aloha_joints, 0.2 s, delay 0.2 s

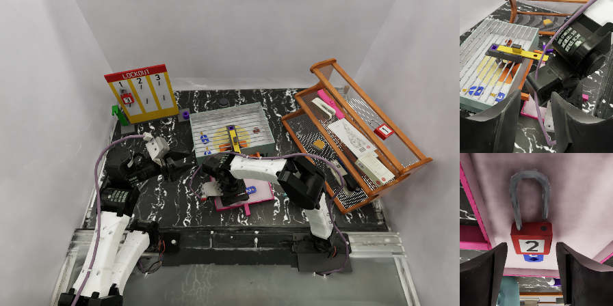R joints 61 116 83 -59 2 -46, 191 -22 27, 1 -5 -100, 95 30 -1, 59. L joints -7 34 40 -16 54 6, 190 147 290, 49 -86 -10, -87 -50 1, 36. Camera -192 2 962, 51 2 -86, 1 -100 -2
[-0.114, 0.587, 0.703, -0.273, 0.934, 0.108, 0.39, 1.064, 2.027, 1.443, -1.027, 0.029, -0.802, 0.65]

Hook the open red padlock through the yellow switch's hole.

[-0.105, 0.590, 0.706, -0.274, 0.936, 0.107, 0.40, 1.064, 2.030, 1.412, -0.991, 0.034, -0.802, 0.65]
